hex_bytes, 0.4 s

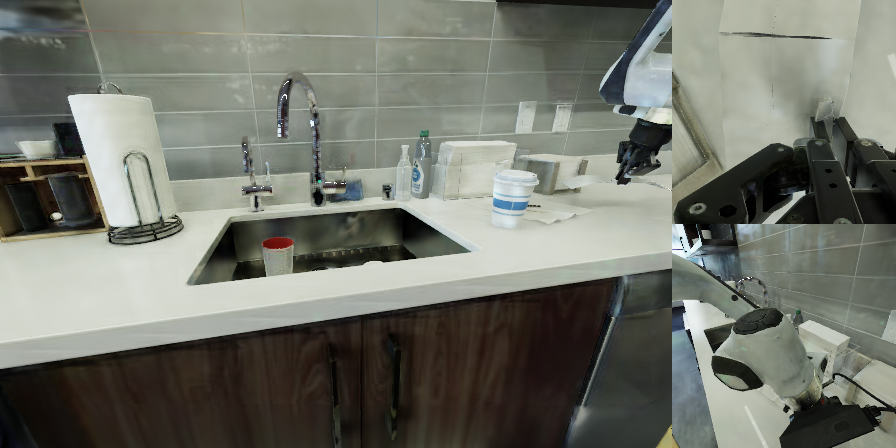R 786 149 742, 11 92 38, -26 39 -88, 11. Camera 231, -1 32 95, 100 4 0

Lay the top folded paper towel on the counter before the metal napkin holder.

8A58829368097F680EFF2
